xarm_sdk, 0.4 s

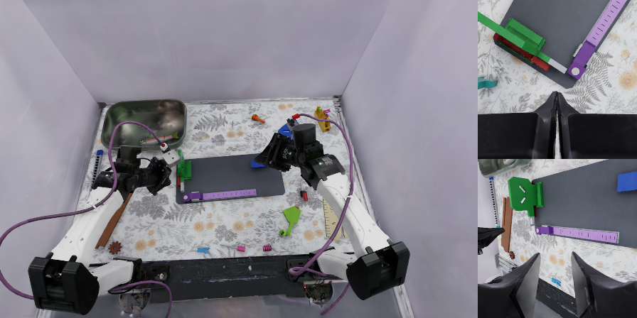R 315 -125 235, 57 55 -61, 0 -74 -67, 38. L 288 193 149, 40 -55 -73, -81 -58 -1, 0. Camera -81 -27 966, 48 -3 -88, -4 -100 1
right.set_servo_cartesian([314.6, -125.1, 235.0, -132.4, -25.2, -24.8])
right.set_gripper_position(344)
left.set_servo_cartesian([287.6, 193.5, 148.7, -179.5, -42.8, -54.7])
left.set_gripper_position(0)

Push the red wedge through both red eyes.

right.set_servo_cartesian([314.6, -125.1, 235.0, -132.5, -25.2, -24.7])
right.set_gripper_position(349)
left.set_servo_cartesian([310.6, 179.9, 111.4, -174.4, -55.3, -41.5])
